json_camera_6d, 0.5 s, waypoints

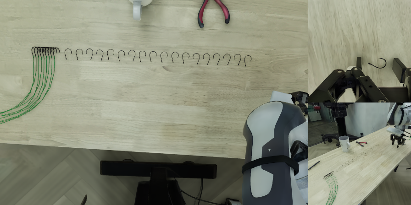R 331 31 746, 2 -14 99, 23 -96 -14, 54. Camera 751, -2 15 -99
{"arm": {"position": [0.331, 0.031, 0.746], "rotation": [-0.974, -0.227, -0.015, 0.227, -0.963, -0.144], "gripper": 0.054}}

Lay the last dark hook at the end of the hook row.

{"arm": {"position": [0.331, 0.032, 0.746], "rotation": [-0.974, -0.225, -0.015, 0.225, -0.963, -0.146], "gripper": 0.011}}
